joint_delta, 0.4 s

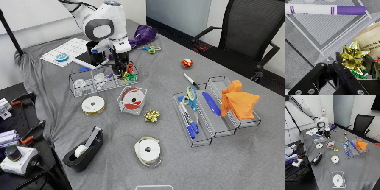R joints 2 37 -5 -112 6 149 50, 613 -29 38, 0 1 -100, 85 52 0, 44. Camera 268 -727 592, 41 62 -67, 81 -58 -4

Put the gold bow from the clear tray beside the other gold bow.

R513409481474487432506460
